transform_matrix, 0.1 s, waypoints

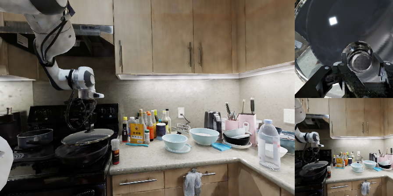R 506 278 221, 0 -3 -100, 26 97 -3, 46. Camera 2 -290 396, 93 37 -1, 37 -93 -3
matrix: -0.965 0.261 -0.005 0.506 0.261 0.965 -0.026 0.278 -0.002 -0.026 -1.000 0.221; gripper: 0.046

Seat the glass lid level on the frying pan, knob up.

matrix: -0.960 0.281 -0.004 0.486 0.281 0.960 0.001 0.305 0.004 0.000 -1.000 0.216; gripper: 0.006
